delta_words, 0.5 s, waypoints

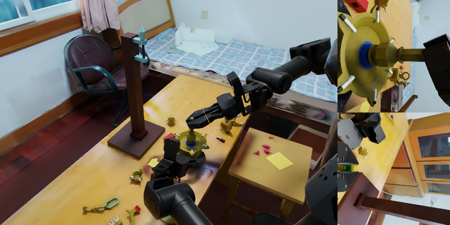R 80 577 686, -90 42 -15, -16 1 99, 12. L 93 727 696, 45 35 82, 88 -2 -47, 91. Camera 760, 0 61 79, 100 0 0

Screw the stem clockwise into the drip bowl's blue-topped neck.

R right 1 down 1 near 1 cw 21 close 5 L right 1 tipaway 0 close 41
